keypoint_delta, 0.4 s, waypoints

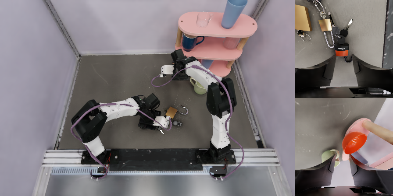R 199 837 635, 5 89 46, 2 -46 89, 49. L -25 916 345, 34 93 -11, -35 2 -93, 57. Camera 949, -3 87 49, 100 4 0

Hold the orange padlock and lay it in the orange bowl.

R505530516494497509494499500 L501523502504500498506497507
